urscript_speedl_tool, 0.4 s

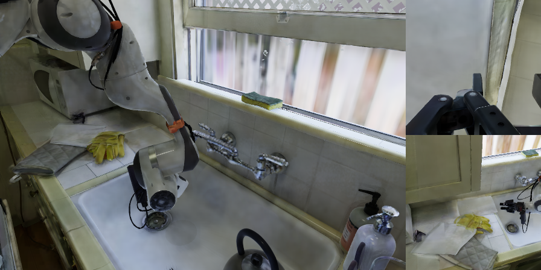R -163 545 813, -19 26 95, -18 -96 23, 50. Camera 554, 0 47 88, 100 -1 0

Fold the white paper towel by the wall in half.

speedl(in_tool([-0.003, -0.004, 0.003, -0.02, -0.01, 0.01]), a=5)
rq_move(110)
